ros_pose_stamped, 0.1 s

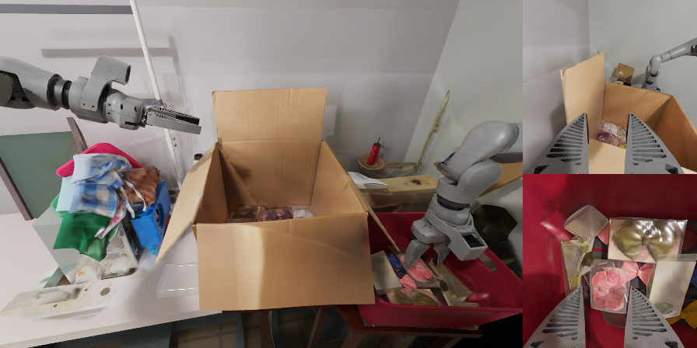R 436 -451 86, 2 -13 -99, -5 99 -13, 74. L 564 198 470, 26 -90 -35, -95 -30 7, 68. Base. Camera 49 27 653, 84 0 -54, 0 -100 -1
right_pose: {position: {x: 0.4360, y: -0.4514, z: 0.0860}, orientation: {x: -0.028, y: 0.997, z: -0.066, w: 0.010}}
right_gripper: {position: 0.0743}
left_pose: {position: {x: 0.5639, y: 0.1978, z: 0.4695}, orientation: {x: 0.674, y: -0.472, z: 0.441, w: 0.359}}
left_gripper: {position: 0.0680}
base: {forward: 0.0000, left: 0.0000, turn_left: 0.000}

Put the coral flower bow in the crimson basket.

right_pose: {position: {x: 0.4354, y: -0.4502, z: 0.1321}, orientation: {x: -0.023, y: 0.997, z: -0.070, w: 0.008}}
right_gripper: {position: 0.0765}
left_pose: {position: {x: 0.5637, y: 0.1978, z: 0.4695}, orientation: {x: 0.674, y: -0.471, z: 0.441, w: 0.359}}
left_gripper: {position: 0.0684}
base: {forward: 0.0000, left: 0.0001, turn_left: 0.000}
